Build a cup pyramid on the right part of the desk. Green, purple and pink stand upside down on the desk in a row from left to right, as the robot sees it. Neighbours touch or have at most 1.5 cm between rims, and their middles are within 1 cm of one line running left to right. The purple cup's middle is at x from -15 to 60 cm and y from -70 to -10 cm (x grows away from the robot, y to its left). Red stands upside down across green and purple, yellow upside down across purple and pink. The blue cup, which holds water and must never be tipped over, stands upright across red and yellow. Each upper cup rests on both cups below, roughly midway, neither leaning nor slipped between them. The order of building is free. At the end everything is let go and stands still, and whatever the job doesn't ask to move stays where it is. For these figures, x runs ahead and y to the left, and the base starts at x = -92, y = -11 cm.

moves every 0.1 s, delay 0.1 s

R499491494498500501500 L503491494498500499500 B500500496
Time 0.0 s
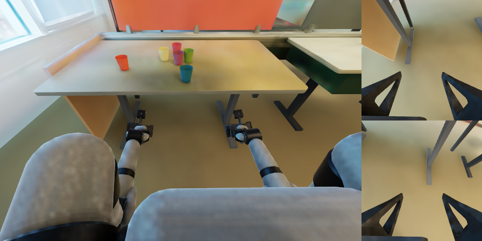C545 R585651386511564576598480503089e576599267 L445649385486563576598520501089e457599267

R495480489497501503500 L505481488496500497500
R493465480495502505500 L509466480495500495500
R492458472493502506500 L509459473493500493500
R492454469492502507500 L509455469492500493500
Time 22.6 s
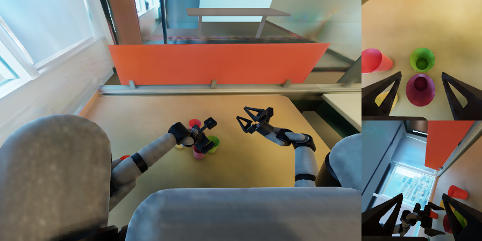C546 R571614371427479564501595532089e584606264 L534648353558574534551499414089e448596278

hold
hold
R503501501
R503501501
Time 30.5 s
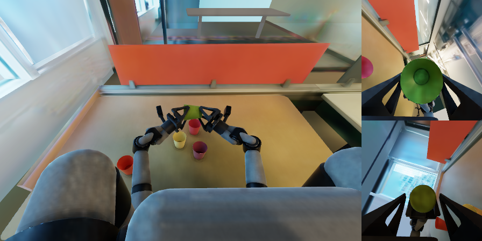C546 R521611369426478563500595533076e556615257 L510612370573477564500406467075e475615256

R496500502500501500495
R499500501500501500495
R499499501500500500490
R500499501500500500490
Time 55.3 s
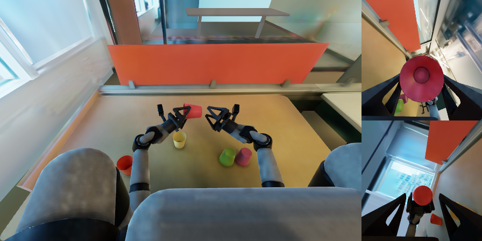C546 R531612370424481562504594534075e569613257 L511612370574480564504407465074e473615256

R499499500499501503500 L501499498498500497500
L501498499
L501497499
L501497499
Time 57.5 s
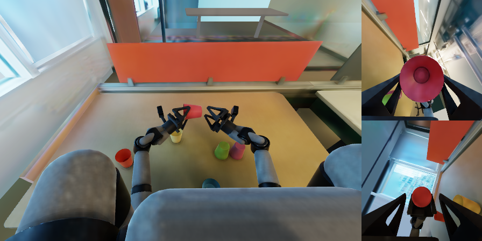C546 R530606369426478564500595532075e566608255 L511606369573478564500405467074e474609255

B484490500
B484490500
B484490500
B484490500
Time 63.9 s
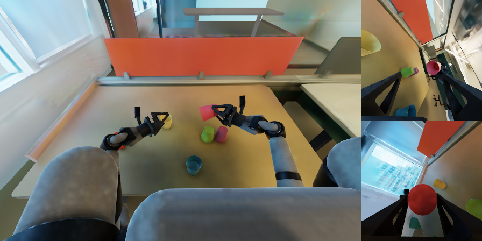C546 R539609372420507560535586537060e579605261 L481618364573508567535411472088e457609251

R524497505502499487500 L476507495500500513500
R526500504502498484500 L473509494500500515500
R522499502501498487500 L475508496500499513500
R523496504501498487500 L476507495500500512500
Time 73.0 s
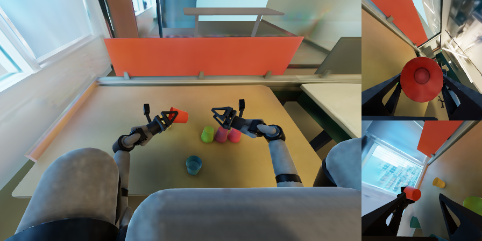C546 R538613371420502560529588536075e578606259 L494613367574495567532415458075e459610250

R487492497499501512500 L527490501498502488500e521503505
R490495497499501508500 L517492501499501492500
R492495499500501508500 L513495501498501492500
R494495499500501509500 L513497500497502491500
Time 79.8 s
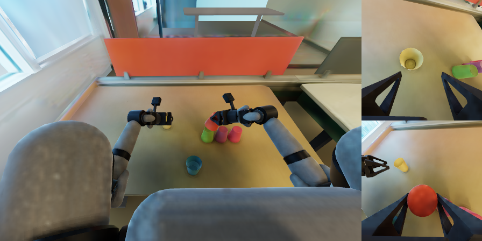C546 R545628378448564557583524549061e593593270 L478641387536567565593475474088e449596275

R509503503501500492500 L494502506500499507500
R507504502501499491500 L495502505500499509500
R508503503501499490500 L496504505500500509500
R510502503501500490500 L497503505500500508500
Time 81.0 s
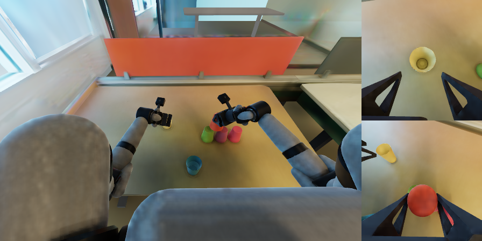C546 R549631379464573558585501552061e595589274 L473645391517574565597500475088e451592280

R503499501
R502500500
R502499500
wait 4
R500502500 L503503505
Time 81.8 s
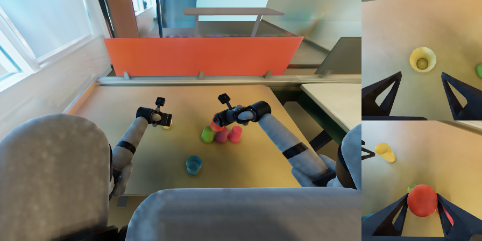C546 R550631379465574558586501552061e595589274 L473645391517574565597500475088e451592281

R499505500 L506508510
R499509500 L509514518
R496512500 L511517523
R496511500 L510516522
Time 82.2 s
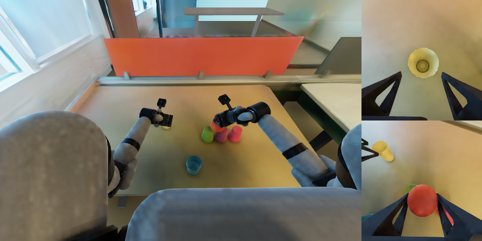C546 R551634380466574558586500551061e595589274 L474651395516575564597501476088e455590285

R495509499 L510512519
R495505500 L506505515
R495503500 L505501510
R496501500500499501515 L503498506501500499495
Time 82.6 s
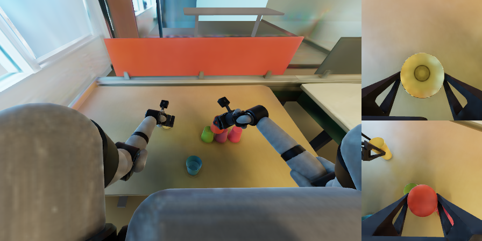C546 R551637380466574558586499551061e595589274 L476657401516575564597500475088e462585293

R495500500500499501515 L502497503501500499495
R496499500501499501511 L500497502501500499490
R495499500 L500497502501500499490
R496500500 L500498502501500500490
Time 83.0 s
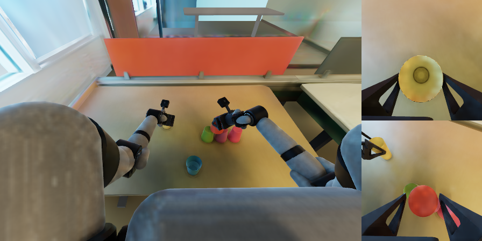C546 R551637380466574558586499551075e595589274 L477657402516575564597500475078e464584294

R497500499 L499498501501500500490
R497499500 L500498501500500500495
R498499500 L500498500500499499495
R498490500 L500489501500500499495
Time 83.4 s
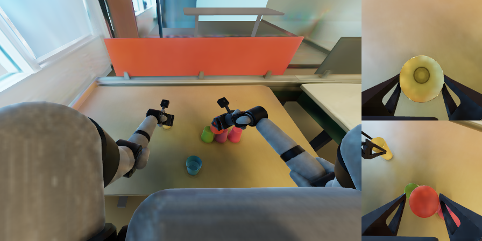C546 R550637380466574558586499551075e595590274 L477657402516575565597500475074e463584294

R499482500 L500482501500500500505
R500467500499500502500 L499467499500500498500
R502456501499501504500 L496458497500499497500
R501452502500502510500 L499456494501499491500
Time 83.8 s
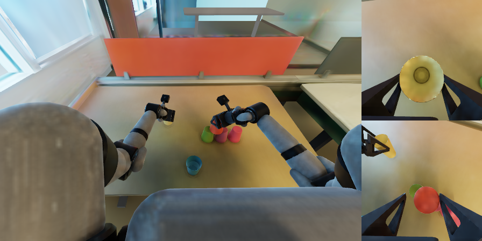C546 R548630378463574556585504552075e595590274 L479646403520573565597497474074e460585292

R498459500500502516500 L502461490500500485500
R494471496498502519500 L505468484499500481500
R488479492497501520500 L509471481499500480500
R487484492497501521500 L516476478500501480500
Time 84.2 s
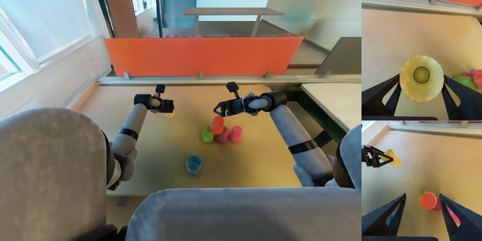C546 R548614379450564558584522549075e594591274 L481629400535566567594476475074e454589287

R488487493497502521500 L517481477500502480500
R488494493497502521500 L516488477499501479500
R486497493498501521500 L516492477499501479500
R488499493498502521500 L519493477500501479500
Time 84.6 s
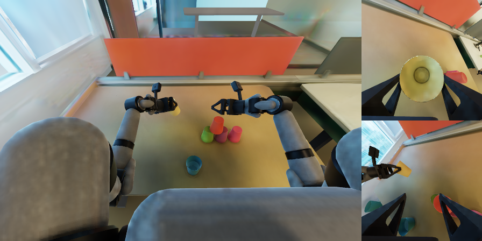C546 R543610377436552557577544546075e589596271 L487622394551554567585454473074e454595280

R490498494497502521500 L522491477500502479500
R490499494497502521500 L520490479500502479500
R490498495498502521500 L520489479500501479500e520516480
R489499495498502521500 L520489478500501478500e522516479
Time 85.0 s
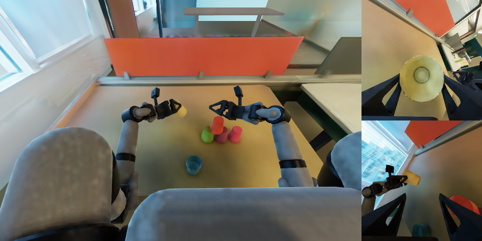C546 R538610374424531557560568542075e582602266 L494618385566535567566430471074e459602271

R490499495497503521500 L522489478500502477500
R490498495497503522500 L519490479500501478500
R491498495498502521500 L517489480500501479500
R495499497499501513500 L512492486500501487500
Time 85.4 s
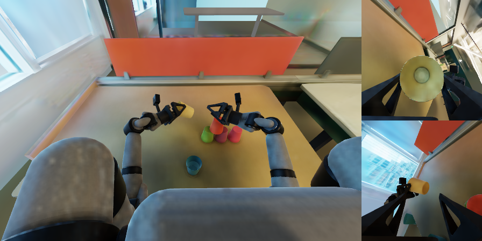C546 R534609372420513559541583539075e575607262 L501615378573516566545416470074e466607264

R497499498499502511500 L509493489501500489500
R497497498499502512500 L509490489501500487500
R496497497499501512500 L510490489501501487500
R498500498498501508500 L507495492500501491500
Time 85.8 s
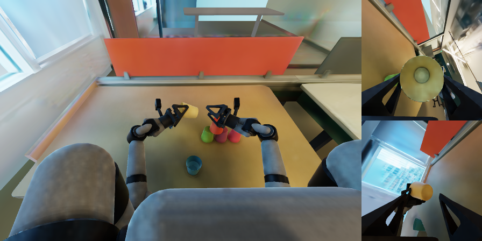C546 R531609370420498560524590536075e570609259 L506612373575500566527409469074e471610259

R499498499499502509500 L506493493501500491500
R499498499499502510500 L506492493501500489500
R499500499499501511500 L506494493500500489500
R500499499499501510500 L506494494500501489500
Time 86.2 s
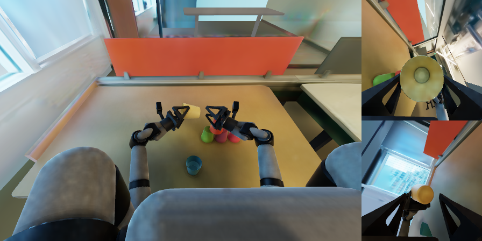C546 R529609369421489561513593534075e566610258 L508610370575490566516406468074e474611256

R501497500499501506500 L504496496500501492500
R500497500499501507500 L503498496500500492500
R500498500499501510500 L504497496500500490500
R500500499499501507500 L504498497500500492500
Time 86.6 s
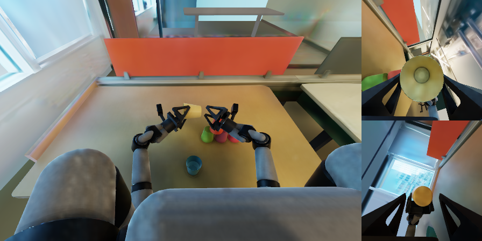C546 R529608369424481562504594533075e564611257 L509609369574482565505406467074e476611255

L503499498500500497500
R502498501 L501498499
R502498501 L501498499
R502497501 L502498499
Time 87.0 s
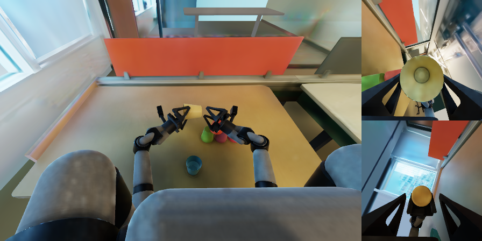C546 R528609369425479562500595532075e563611257 L510609369573479565502406467075e477612254

R502498501 L502499499
L501498499
hold
L500498500
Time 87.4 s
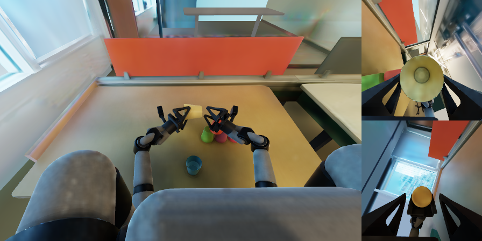C546 R529609369425478562500595532075e563611257 L510609368573479565501405467074e477612254

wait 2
R493498500
R486497501
R477498501
R471499500
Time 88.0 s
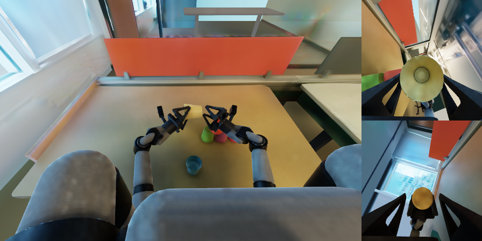C546 R526608370426478563499594533075e561611257 L510609368573478565501405467074e477612254

R478500500
R486500500
R494500500500500499495
R497501499499500499495
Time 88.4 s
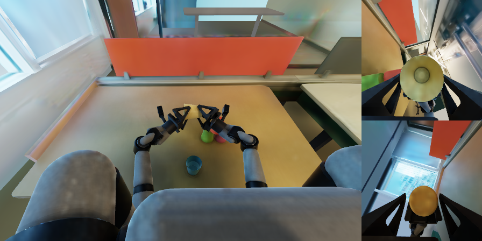C546 R519607370425477563499594533075e558611257 L510609368573478565501406467074e477612254

R498501499500500499490
R498501499500500500490
R498501499500499500490
R497500498500499500490
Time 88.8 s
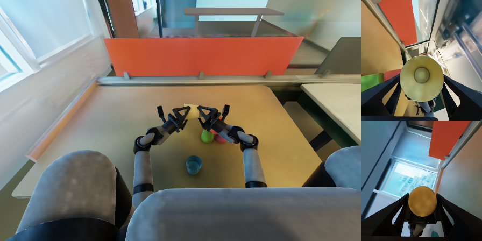C546 R519608370426478563500595533062e558611256 L510609368573478565501406467074e477612254

R498499498500499500490
R498500499500500500495
R498500499500500500495
R498500499500499500495 L500499500500500500515
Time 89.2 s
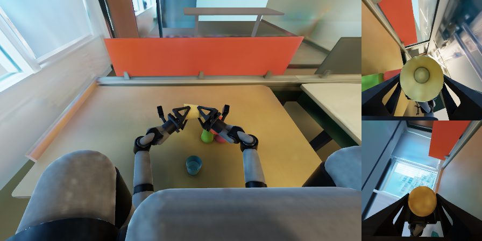C546 R519608370426478563500595533059e557611256 L510609368573478565501406467074e477612254

R499500499500499499505 L501499500500501500515
L501499500500501500511
hold
hold
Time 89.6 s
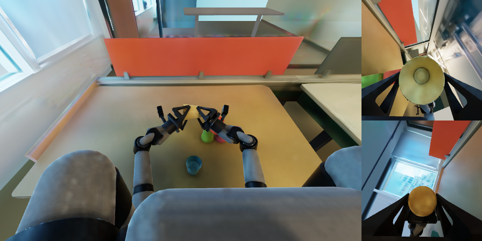C546 R518608370425478563500595533059e558611256 L510609368573478565501406467088e477612254

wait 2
R505499500 L493499500
R509499500 L486499500
R516499501500500496500 L477501498502501504500
R521497502501499493500 L475504495503503507500
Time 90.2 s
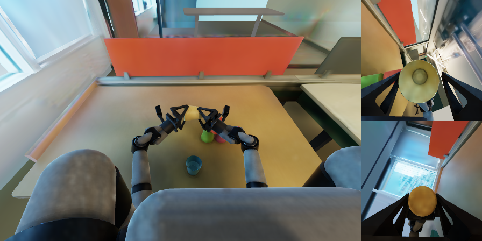C546 R520609369425480563501595532059e559611256 L507608368573477564500406467088e474611255

R526497504503498486500 L480509491507506512500
R528497505504498481500 L488512487509508516500
R530496507504497479500 L495518483509508518500
R530496507504497480500 L499518481510508518500
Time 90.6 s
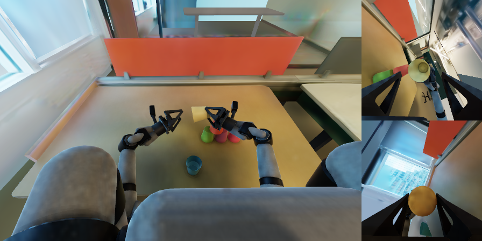C546 R530610371420493560519592535059e568609259 L501612364582483555510410457089e463610254

R531497508504497480500 L501516479511509517500
R530498507503497479500 L499517479511509517500
R531497507503497479500 L500517479511509518500
R532496507504497479500 L501518479510509518500
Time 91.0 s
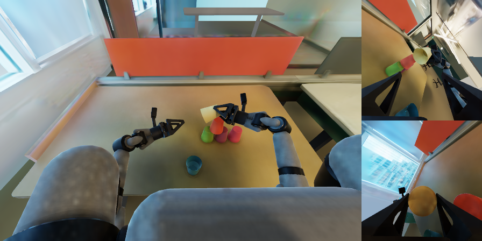C546 R542610373419514557542581540059e581603264 L502617356590495543523422443089e451607250

R532497507504497480500 L501518478510509517500
R532497507504497480500 L500518478511509517500
R532497507504497479500 L500518478511509517500
R531497508503497479500 L500518478510509517500
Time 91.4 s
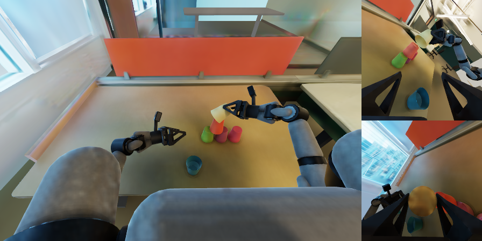C546 R554610376423531555559567545059e592596267 L502623349594509533531435431089e444604247

R530497507503496480500 L501517478511509517500
R530496508504497480500 L501517478511509516500
R525497506504497479500 L501517477510509516500
R518498505503497480500 L500517478510509517500
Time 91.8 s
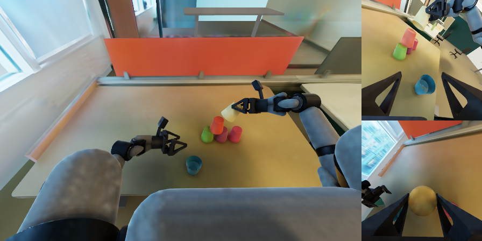C546 R566610379432550554574545551059e602587269 L503630341594526524534453418089e437600244

R509504503503496480500 L500517479511509517500
R505509503504497480500 L500517479511509517500
R502521501504497481500 L500516480511508516500
R502525501504498484500 L500513484510507513500
